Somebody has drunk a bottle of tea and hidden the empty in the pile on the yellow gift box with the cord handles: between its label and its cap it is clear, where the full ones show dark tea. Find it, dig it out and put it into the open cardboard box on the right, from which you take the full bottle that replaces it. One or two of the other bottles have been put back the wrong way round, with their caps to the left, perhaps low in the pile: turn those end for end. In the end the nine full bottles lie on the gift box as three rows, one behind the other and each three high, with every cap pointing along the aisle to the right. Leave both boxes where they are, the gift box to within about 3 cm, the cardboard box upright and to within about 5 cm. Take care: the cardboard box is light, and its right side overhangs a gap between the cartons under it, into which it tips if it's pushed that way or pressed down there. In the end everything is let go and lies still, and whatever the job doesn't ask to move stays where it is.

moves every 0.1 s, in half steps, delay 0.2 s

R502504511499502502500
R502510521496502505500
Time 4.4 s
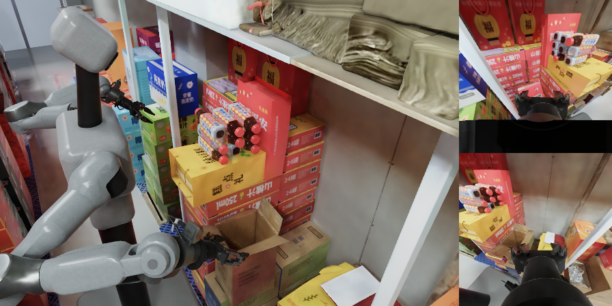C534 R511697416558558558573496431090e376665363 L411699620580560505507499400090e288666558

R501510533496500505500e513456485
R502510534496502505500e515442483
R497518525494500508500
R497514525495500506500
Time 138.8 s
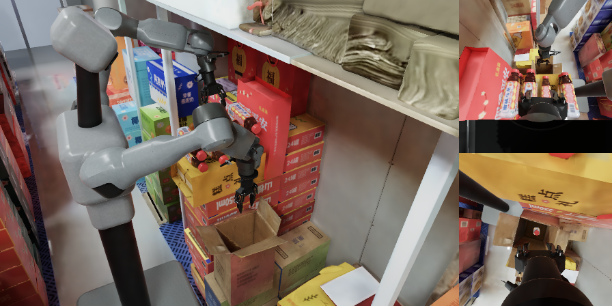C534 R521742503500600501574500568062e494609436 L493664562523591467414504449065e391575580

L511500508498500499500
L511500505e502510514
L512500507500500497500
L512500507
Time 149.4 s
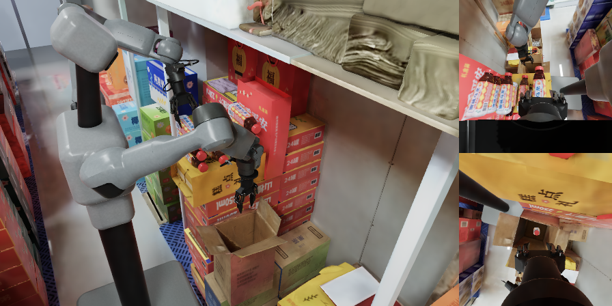C534 R521742503500600501574500568062e494609436 L464665545523593470413506450066e364568573

hold
hold
L510500507500500497500
L522500514498500496500
L527500517496498495500
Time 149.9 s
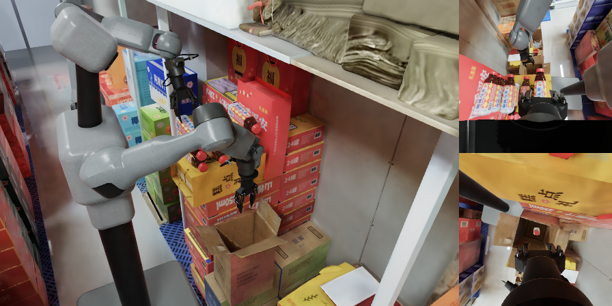C534 R521742503500600501574500568062e494609436 L465661545525592471413507450066e362568572

L529498518496498492500
L522498514498500493500
L522502514498500496500
L525504516498500496500
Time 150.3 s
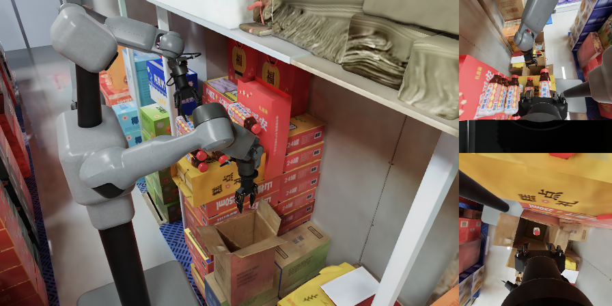C534 R521742503500600501574500568062e494609436 L469661548528591469414510450066e364569574

L527504517498500493500
L527502517498500493500
L527504517496500495500
L529504518
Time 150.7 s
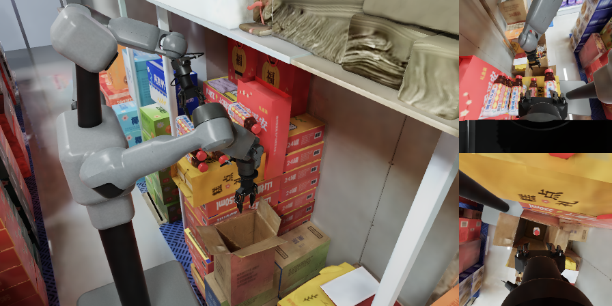C534 R521742503500600501574500568062e494609436 L474661550531589467414512450066e367570577

L526504519498498496500
L521502515499498494500
L519506514
L522510514
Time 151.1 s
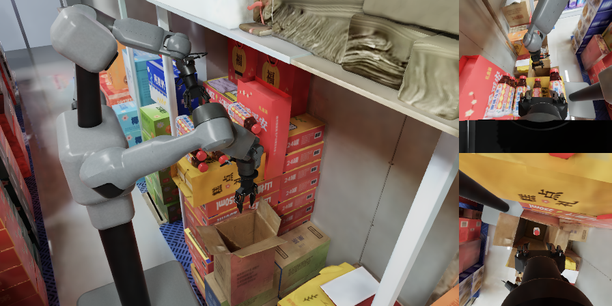C534 R521742503500600501574500568062e494609436 L479662553534588466415513450066e370572579

L525512516498500499500
L525512516e523512519
L525512516
L527510514
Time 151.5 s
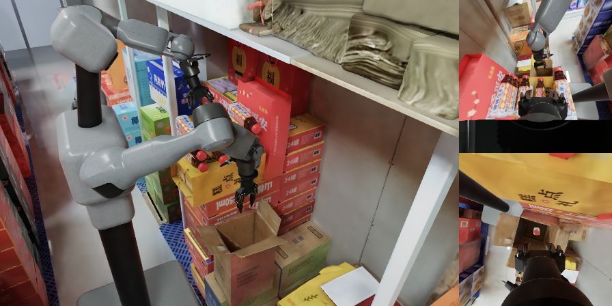C534 R521742503500600501574500568062e494609436 L483664556535587465415514450066e373573581

L527510514500500497500
L523510512
L521510513
L522512514
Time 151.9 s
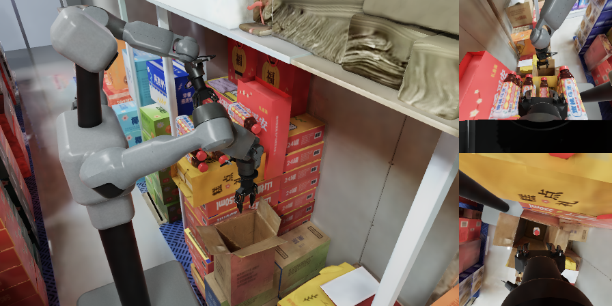C534 R521742503500600501574500568062e494609436 L488667559536587465415514449066e378575584

L525514513
L525514513
L524512515
L522510514
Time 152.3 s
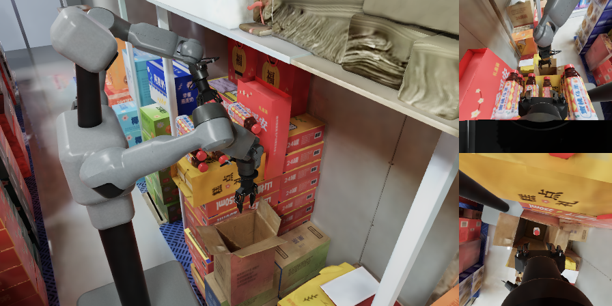C534 R521742503500600501574500568062e494609436 L491669561536586465415514449066e382576585

L520510510
L519510509e513512512
L516508509e513512512
L510504507
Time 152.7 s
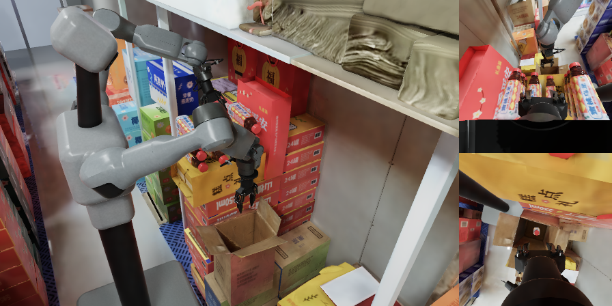C534 R521742503500600501574500568062e494609436 L496672563536587465415514449066e386578586

L510502507
L512504507
L512506507
L511506505
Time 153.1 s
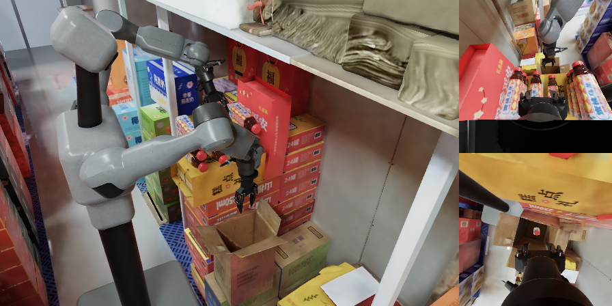C534 R521742503500600501574500568062e494609436 L498673565536586465415514449066e388579587

L511504505
L509504504
L509504504
L509504504
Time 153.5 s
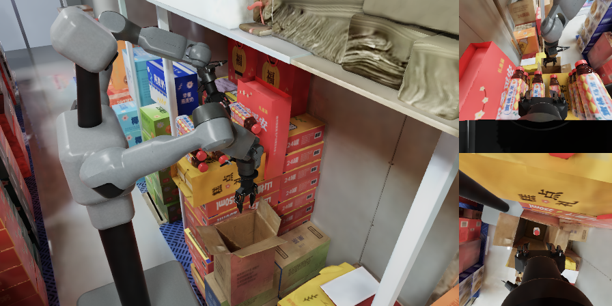C534 R521742503500600501574500568062e494609436 L499674566536586465415514449066e390580587

L509504504
L508504503
L508504503
L508504503
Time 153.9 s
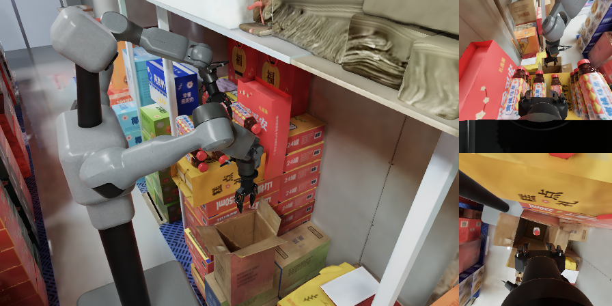C534 R521742503500600501574500568062e494609436 L501675567536586465415515449066e392581588

L508504506
L508504506
L508504503
L506502502
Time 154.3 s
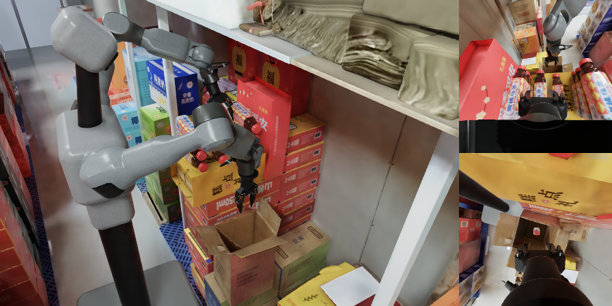C534 R521742503500600501574500568062e494609436 L502676567536586465415515449066e393581588

hold
hold
hold
hold
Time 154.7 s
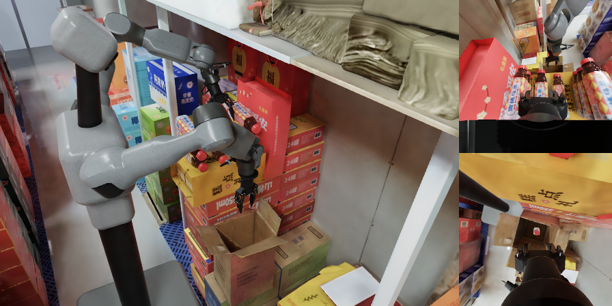C534 R521742503500600501574500568062e494609436 L503677568536586465415515449066e394582588

L502512501
L500524503
L498532503
L496532502
L496522502
L499522502
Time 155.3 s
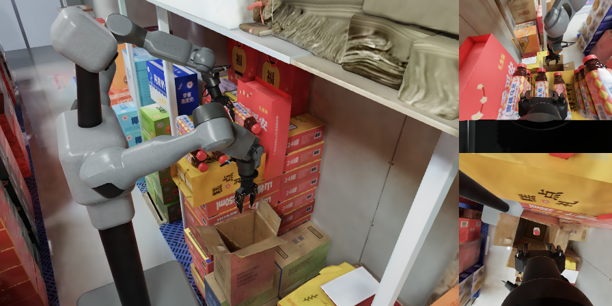C534 R521742503500600501574500568062e494609436 L503680568536586465415515450066e395583589

L500528503
L499534502
L497522500
L497516500e499512512
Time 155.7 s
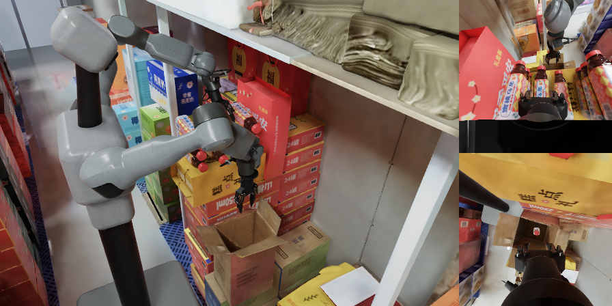C534 R521742503500600501574500568062e494609436 L504685568536586465415515450066e397584590

L499516502e499512514
L498514499498500499472
L498506499500500500472
L498502499500500500481
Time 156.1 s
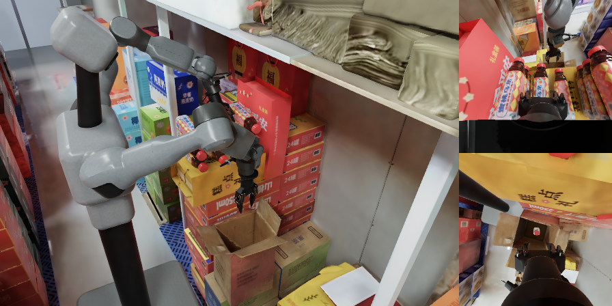C534 R521742503500600501574500568062e494609436 L504689569536586465415515450062e397586592

L498500499500500500481
L498500499500500500481
L498478499
L498454499
L490424490
L480404483
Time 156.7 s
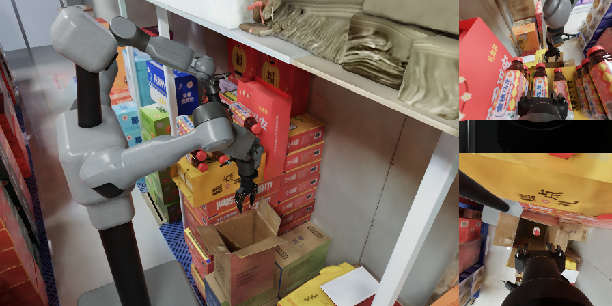C534 R521742503500600501574500568062e494609436 L503689569535587465415514450057e397586592

L462404470
L452412465e426478496
L445416463e422484498
L447416464
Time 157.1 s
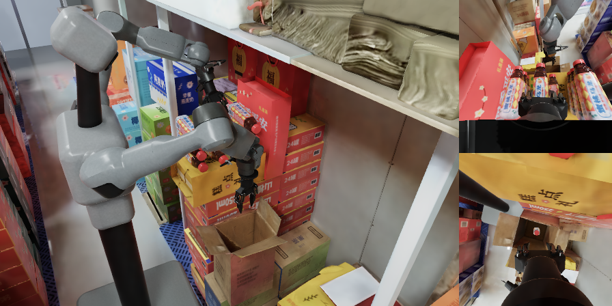C534 R521742503500600501574500568062e494609436 L496672565535587465415514449057e386580588

L456426468
L464438471
L482464484
L496482492
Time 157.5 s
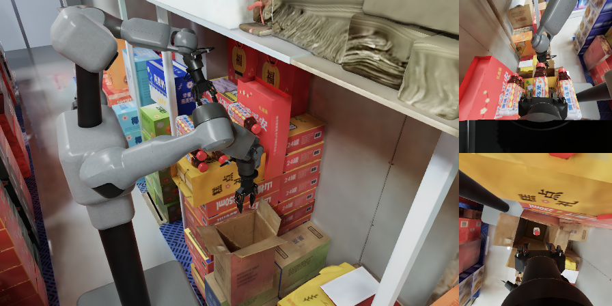C534 R521742503500600501574500568062e494609436 L485658559535587465415514450057e374577587

L501494498
L501494498
L503492500
L503492500
L503492500
L502494501
L502496501
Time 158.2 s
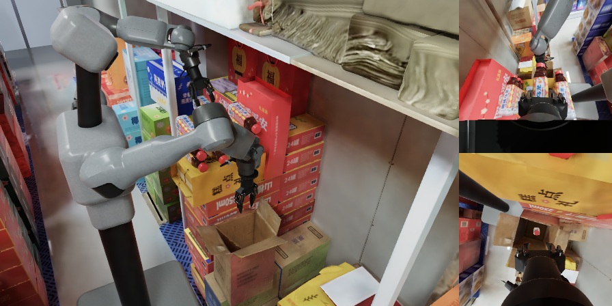C534 R521742503500600501574500568062e494609436 L484655557536587465415515450057e371576586

hold
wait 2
L490498493502500501490
L481498486503500502490
L471500482506500505490
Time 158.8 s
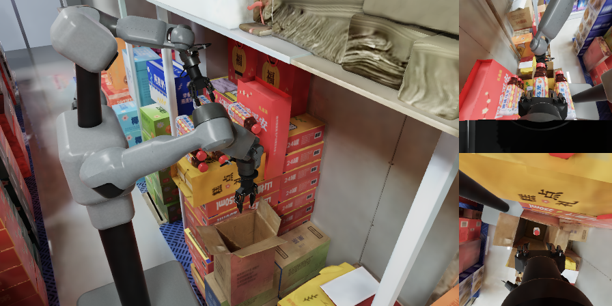C534 R521742503500600501574500568062e494609436 L484654557536586465415515449057e370576586

L471502482506502505490
L477502484505502504490
L478504486505500504490
L475502484505500504490
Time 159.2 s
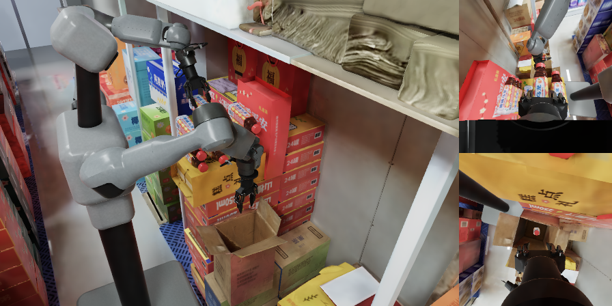C534 R521742503500600501574500568062e494609436 L479653554535588468415515450057e367574583

L473502483506500505490e483480465
L473502483506500505490e485476459
L471502486506500505490
L471504486506500505490
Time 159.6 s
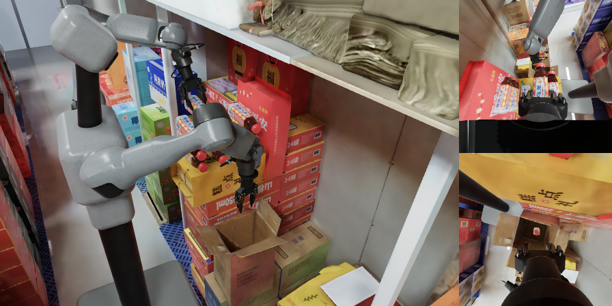C534 R521742503500600501574500568062e494609436 L476653552533590470415515450057e365572580

L478504489505500504490
L479506487505502504490
L477510488505502504490e488482462
L472512484506500505490e487480453
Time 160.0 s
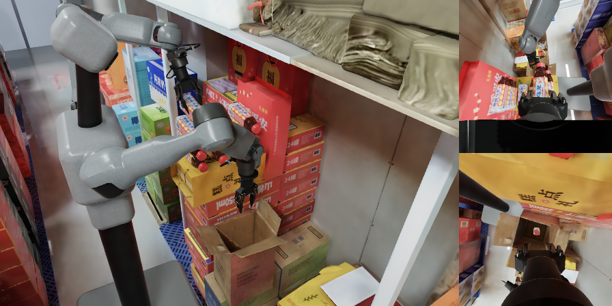C534 R521742503500600501574500568062e494609436 L471653549531591474414515451057e362570575

L471512489508498506490
L480510493
L491518496
L494528498e502494484
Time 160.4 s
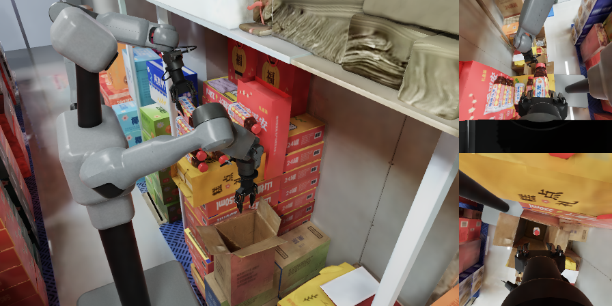C534 R521742503500600501574500568062e494609436 L466654546529593477414515451057e359567568

L493532500e505492484
L493528502
L496522502
L496516502502500501514
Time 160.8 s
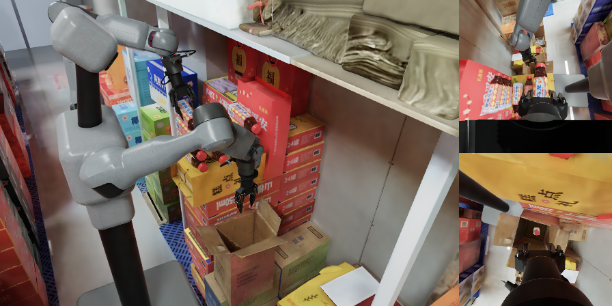C534 R521742503500600501574500568062e494609436 L465658545529593478414515452057e359566566

L496510502502500501510
L496506502502500501507
L496508502
L496508502
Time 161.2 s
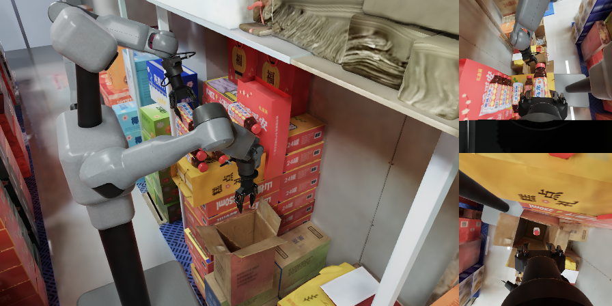C534 R521742503500600501574500568062e494609436 L465659545529593478414516452066e359566566

L496508502
L496482499
L496454499
L500432500
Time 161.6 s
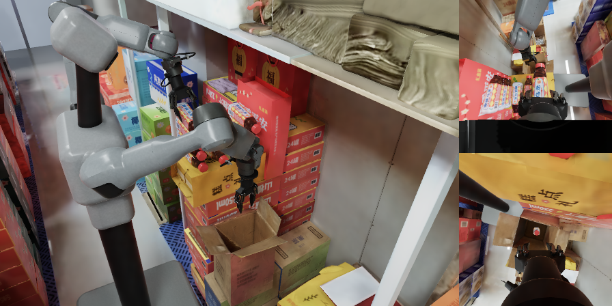C534 R521742503500600501574500568062e494609436 L465659545529593478414515452066e360566566

L502428501
L503456502
L506482502
hold
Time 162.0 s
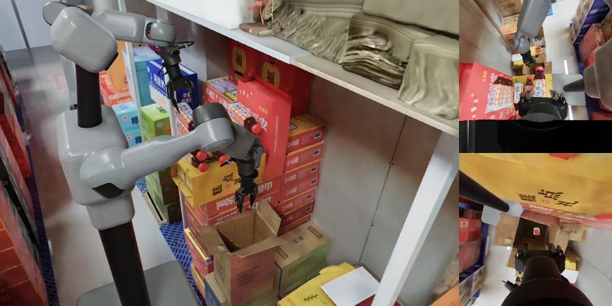C534 R521742503500600501574500568062e494609436 L464648545528594478414514452066e357565563

hold
L510498510497500498500
L519498519495500496500
L521498525495500494500
L522496524495500494500
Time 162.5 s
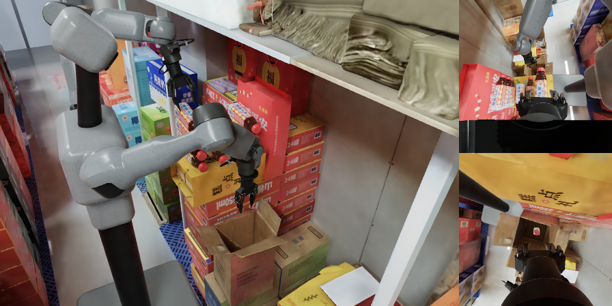C534 R521742503500600501574500568062e494609436 L464647545529593478414515452066e356565563

L517498520496500495500
L519500519496500495500
L520500520496500495500
L522502524495498496500
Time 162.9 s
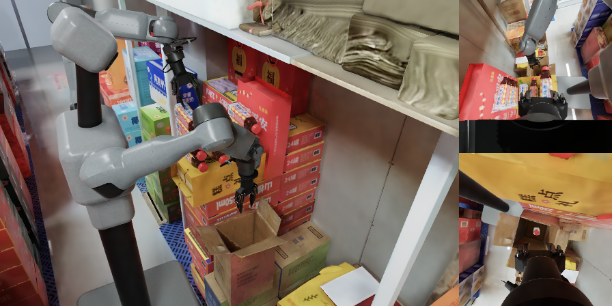C534 R521742503500600501574500568062e494609436 L468647549532591475414517452066e358567567

L522502524495498496500
L522502524496500495500
L522500524496500495500
L522500524496498495500
